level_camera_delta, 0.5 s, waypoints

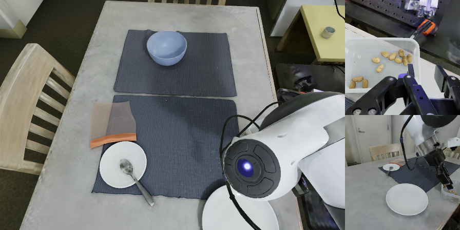R 297 499 118, 61 77 20, 34 -2 -94, 35. Camera 595, 0 89 46, 100 0 0

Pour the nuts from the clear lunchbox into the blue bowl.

R498504500504496496500
